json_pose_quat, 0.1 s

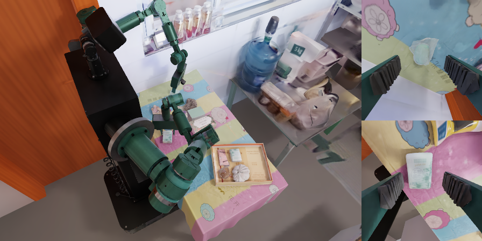R 204 47 67, 4 6 -100, 88 -47 0, 62. L 406 344 76, -12 14 -98, -75 -67 0, 69. Camera -75 -649 1230, 27 52 -81, 89 -46 0
{"right": {"position": [0.204, 0.047, 0.067], "rotation": [0.017, -0.857, -0.514, -0.031], "gripper": 0.062}, "left": {"position": [0.406, 0.344, 0.076], "rotation": [0.038, -0.909, 0.407, 0.082], "gripper": 0.069}}

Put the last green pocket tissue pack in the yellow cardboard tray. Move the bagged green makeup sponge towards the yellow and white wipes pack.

{"right": {"position": [0.203, 0.048, 0.060], "rotation": [0.017, -0.857, -0.515, -0.032], "gripper": 0.072}, "left": {"position": [0.402, 0.346, 0.068], "rotation": [0.039, -0.905, 0.415, 0.082], "gripper": 0.076}}
